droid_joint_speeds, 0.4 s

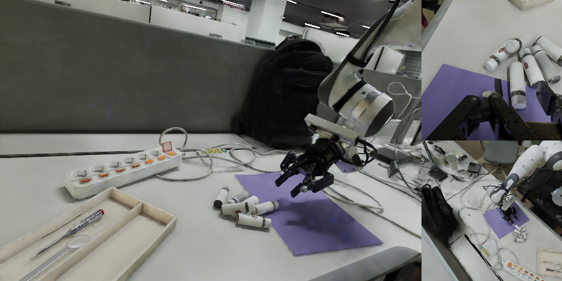R joints -41 42 5 -109 36 104 22, 437 -138 72, -9 82 -56, 99 11 0, 47. Camera 75 327 366, 80 -49 -36, -45 -87 18

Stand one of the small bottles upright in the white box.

[0.01, 0.00, -0.01, -0.01, 0.01, 0.03, 0.00, 0.48]
